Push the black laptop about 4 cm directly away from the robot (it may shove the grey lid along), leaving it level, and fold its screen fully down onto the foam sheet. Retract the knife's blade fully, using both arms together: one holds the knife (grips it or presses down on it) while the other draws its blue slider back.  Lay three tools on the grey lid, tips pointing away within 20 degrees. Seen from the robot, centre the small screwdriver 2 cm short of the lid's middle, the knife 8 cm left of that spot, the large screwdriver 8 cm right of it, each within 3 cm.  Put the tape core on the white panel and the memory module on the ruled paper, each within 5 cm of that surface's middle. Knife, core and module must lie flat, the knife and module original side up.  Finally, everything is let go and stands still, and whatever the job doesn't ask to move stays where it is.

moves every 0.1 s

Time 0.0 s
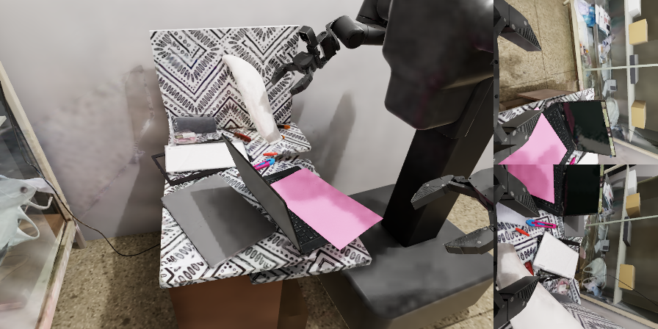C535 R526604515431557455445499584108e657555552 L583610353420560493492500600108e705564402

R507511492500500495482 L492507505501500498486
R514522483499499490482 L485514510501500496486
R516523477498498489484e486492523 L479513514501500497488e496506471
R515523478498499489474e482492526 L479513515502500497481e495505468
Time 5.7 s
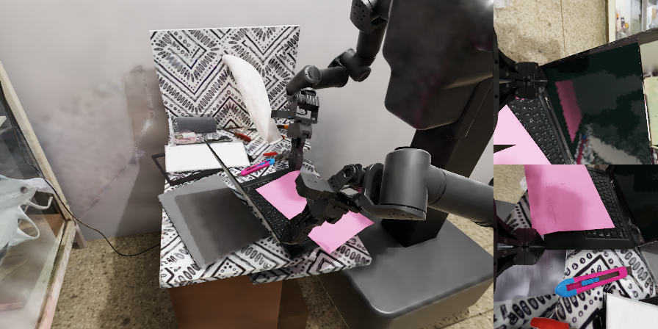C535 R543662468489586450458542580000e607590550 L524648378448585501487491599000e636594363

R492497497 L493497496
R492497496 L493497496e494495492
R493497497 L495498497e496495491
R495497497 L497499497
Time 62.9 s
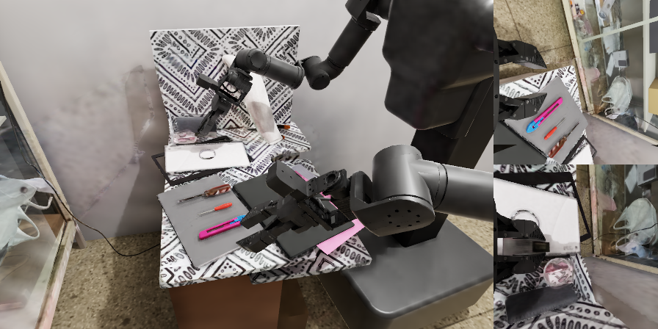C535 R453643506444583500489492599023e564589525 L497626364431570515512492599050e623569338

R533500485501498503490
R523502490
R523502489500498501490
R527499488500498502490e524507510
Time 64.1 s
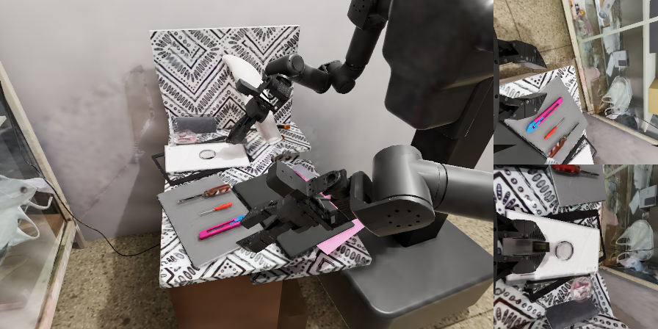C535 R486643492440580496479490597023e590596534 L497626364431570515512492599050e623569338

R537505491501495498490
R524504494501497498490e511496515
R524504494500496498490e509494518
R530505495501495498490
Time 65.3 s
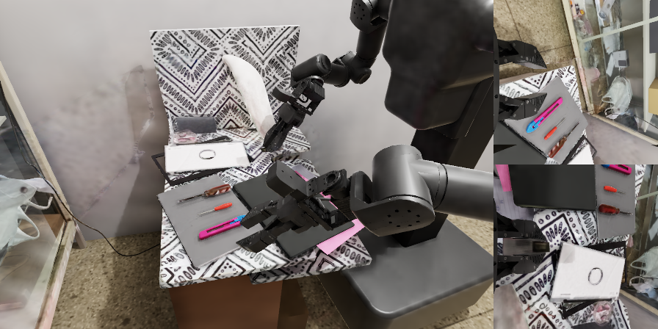C535 R520647485449585488462490592023e608591547 L497626364431570515512492599050e623569338

R537505491500495497490
R524503495500497498490e508492512
R523509495500497498490e507491512
R527515493500496498490
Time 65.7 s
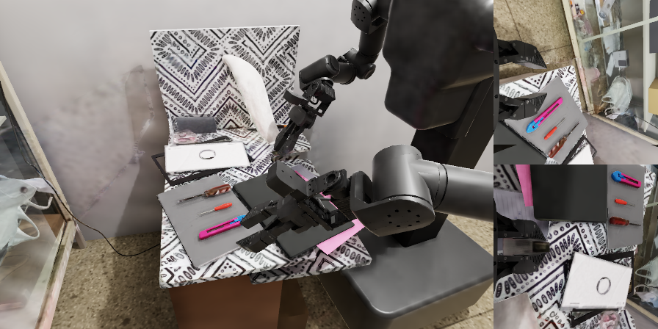C535 R530649483451586486458491590023e612588551 L497626364431570515512492599050e623569338

R531517492500495497490
R522523492499497498490
R515530491498499498490
R514533493498500497490
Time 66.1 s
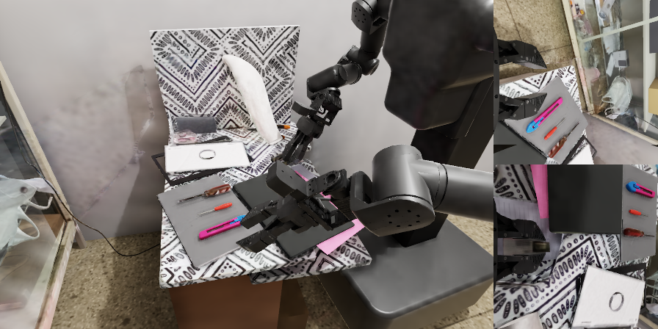C535 R538659479454587482455495589023e615586554 L496626364431570515512492599050e623569338

R510532491497500497490
R508532489496500498490
R505528492497500498490
R503523496
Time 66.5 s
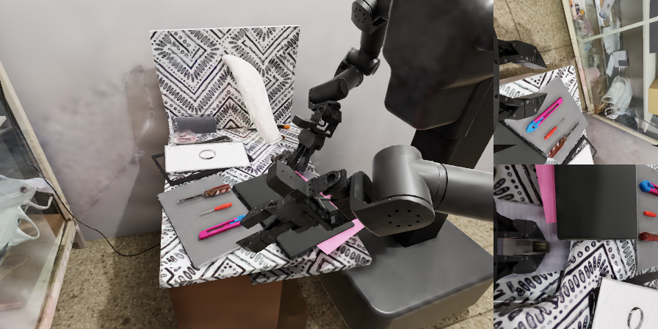C535 R541670476457588478455500589023e616586553 L496626364431570515512492599050e623569338

R499512499500499500522
R500504499500499500522
R499500500500500500518
R499500500500500500507
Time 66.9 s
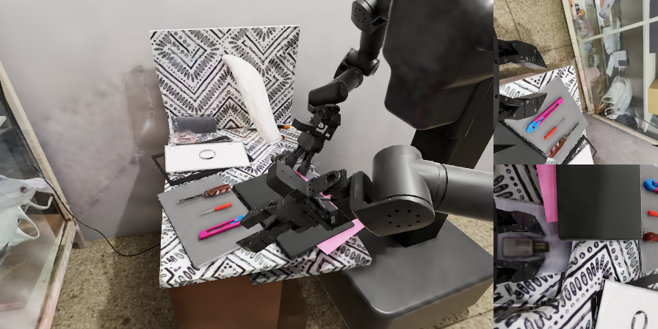C535 R541672475457588478455500589042e615587552 L496626364431570515512492599050e623569338

hold
hold
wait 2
R502490503
R504480505
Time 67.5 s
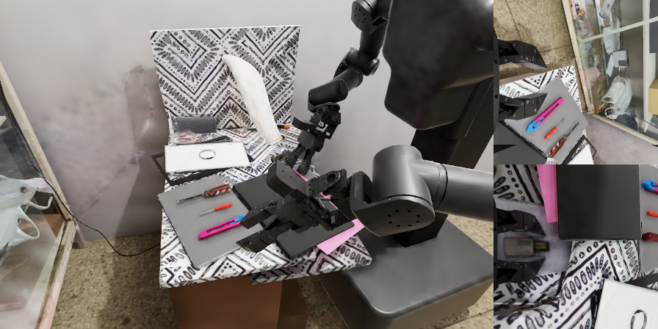C535 R541671476458588478455501589043e615586553 L496626364431570515512492599050e623569338

R503469506
R503464507
R501464506500500501507
R500467505500500501507
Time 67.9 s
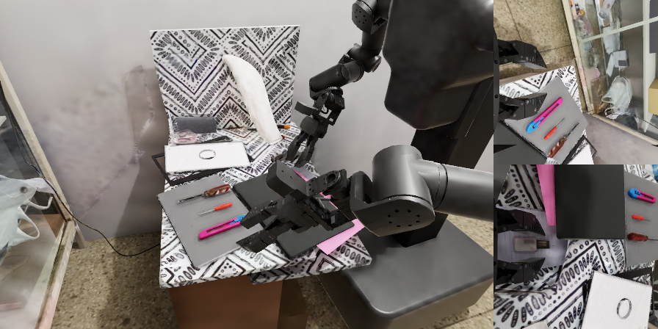C535 R542657478458588478454500589046e617584556 L496626364431570515512492599050e623569338

R500476504500500501505
R500483503
R501492501
R500496500e504502496
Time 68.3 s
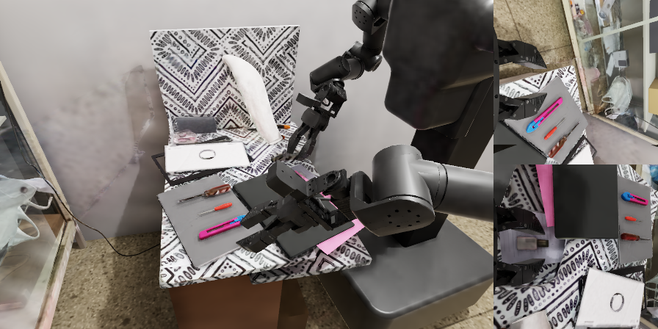C535 R543651479457588478454500589049e618583556 L497626364431570515512492599050e623569338

hold
hold
hold
hold
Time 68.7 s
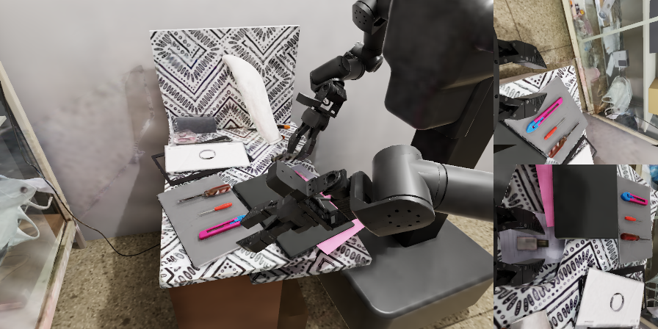C535 R543651479457587478455500589049e619583556 L496626364431570515512492599050e623569338

hold
hold
hold
hold
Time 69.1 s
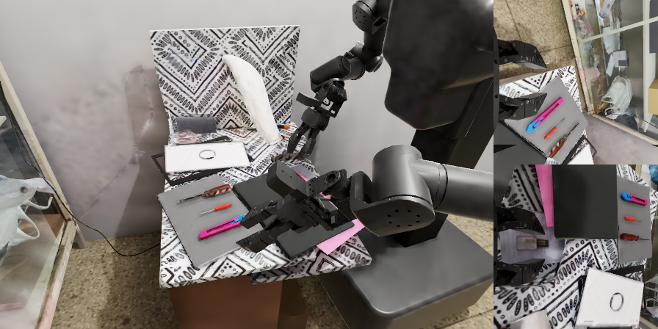C535 R543651479457587478455500589049e619583556 L496626364431570515512492599050e623569338

hold
hold
hold
hold
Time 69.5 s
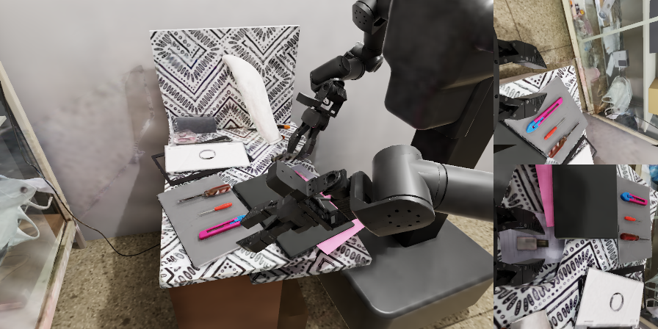C535 R543651479457587478455500589049e619583556 L496626364431570515512492599050e623569338

hold
hold
hold
hold
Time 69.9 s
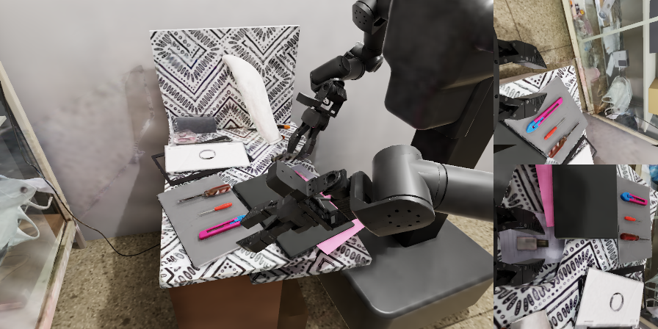C535 R543651479457587478455500589049e619583556 L496626364431570515512492599050e623569338

done
